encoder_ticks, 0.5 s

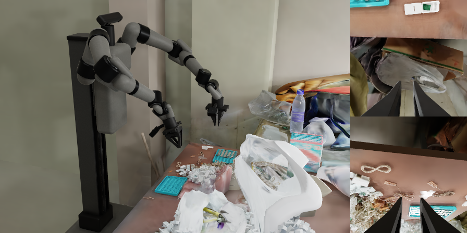R joints -67 48 -97 -115 -67 -7 -51, 359 -72 73, 38 4 -92, -10 100 0, 21. L joints -55 42 -65 -100 -12 46 -69, 470 162 104, 1 0 -100, -100 -1 -1, 14. Camera 927 -1648 819, -33 88 -34, 94 35 0
1280,2589,945,734,1289,1967,1472,21,1418,2528,1306,915,1915,2573,1265,14

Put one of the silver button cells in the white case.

1270,2634,913,705,1240,1993,1501,22,1436,2345,1351,1122,1848,2537,1228,15
